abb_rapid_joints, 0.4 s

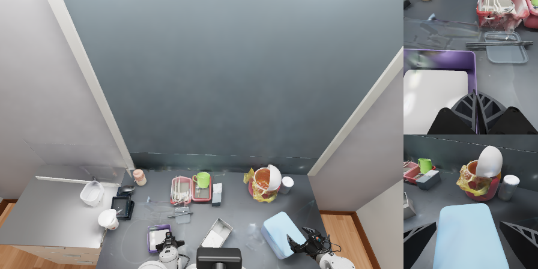R joints 5 49 -30 -121 50 8 34, 265 -411 229, 76 31 -57, 39 -92 1, 89. L joints 134 -97 -90 -126 -2 40 9, 278 223 45, 63 13 -77, 19 -98 0, 2. Camera -61 47 1329, 65 2 -76, 3 -100 1
T_ROB_R: MoveAbsJ [5.2,49.4,-30.3,-121.1,50.0,8.5,33.6], vmax, fine, tool0;
T_ROB_R: g_MoveTo 89.1;
T_ROB_L: MoveAbsJ [134.4,-97.2,-89.8,-125.5,-1.8,39.7,9.0], vmax, fine, tool0;
T_ROB_L: g_MoveTo 2.4;

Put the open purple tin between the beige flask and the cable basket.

T_ROB_L: MoveAbsJ [135.2,-97.2,-89.5,-129.2,-1.8,42.6,9.2], vmax, fine, tool0;
T_ROB_L: g_MoveTo 0.0;
